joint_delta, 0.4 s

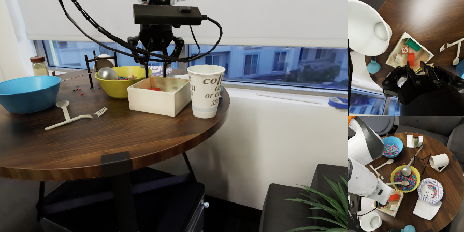R joints 11 3 -17 -126 16 131 -74, 550 -22 91, 7 19 -98, -83 55 5, 42. Camera 153 -481 245, 64 64 -42, 70 -72 -2

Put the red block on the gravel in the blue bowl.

R502509501500501513504499
